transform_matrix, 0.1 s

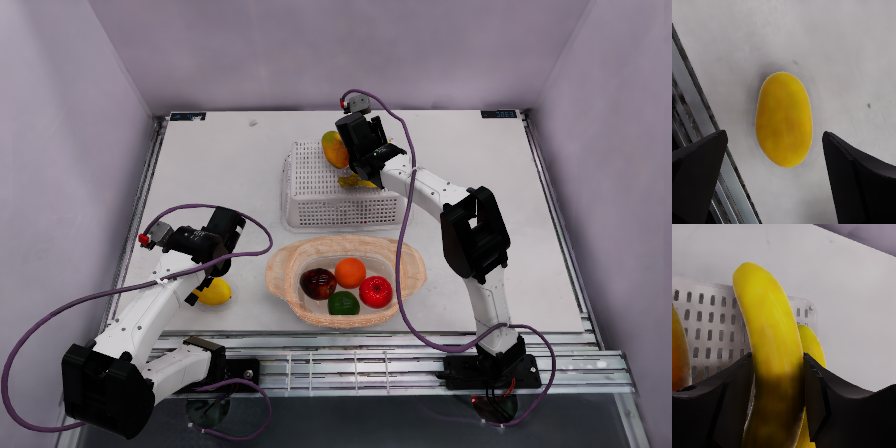R 524 -71 150, 87 -15 -48, 4 -93 37, 37. L 188 342 128, 28 64 -71, 91 -40 0, 80. Camera -172 19 959, 50 1 -86, -1 -100 -2
right matrix: 0.499 0.037 0.866 0.524 0.336 -0.929 -0.154 -0.071 0.799 0.368 -0.476 0.150; gripper: 0.037
left matrix: 0.291 0.915 0.280 0.188 0.651 -0.404 0.642 0.342 0.701 -0.004 -0.713 0.128; gripper: 0.080

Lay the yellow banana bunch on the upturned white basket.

right matrix: 0.471 0.024 0.882 0.525 0.315 -0.938 -0.142 -0.071 0.824 0.345 -0.450 0.159; gripper: 0.057
left matrix: 0.291 0.915 0.280 0.188 0.651 -0.404 0.643 0.342 0.701 -0.005 -0.713 0.128
